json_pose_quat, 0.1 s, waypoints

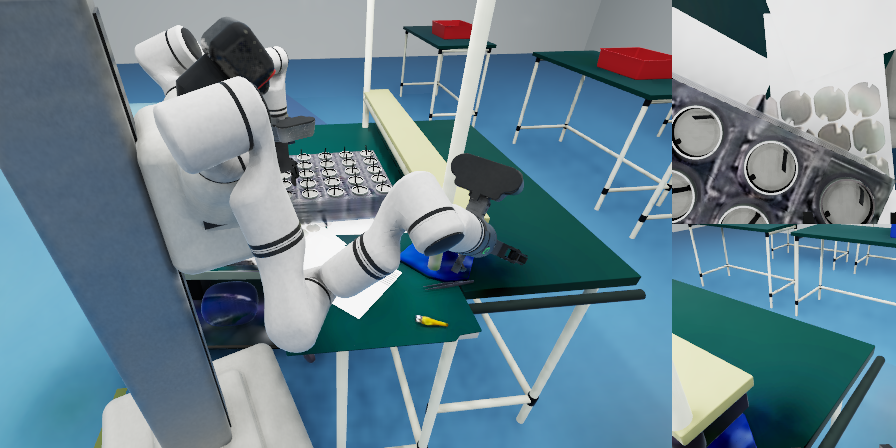R 426 -314 204, 77 24 -58, 30 -95 0, 62. L 207 246 113, 0 0 -100, -99 -10 0, 62. Camera -70 -654 629, 36 73 -58, 90 -44 0
{"right": {"position": [0.426, -0.314, 0.204], "rotation": [0.069, -0.880, -0.135, -0.451], "gripper": 0.062}, "left": {"position": [0.207, 0.246, 0.113], "rotation": [0.002, -0.743, 0.670, 0.000], "gripper": 0.062}}

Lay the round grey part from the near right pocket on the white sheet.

{"left": {"position": [0.206, 0.241, 0.107], "rotation": [0.000, -0.743, 0.670, -0.001]}}
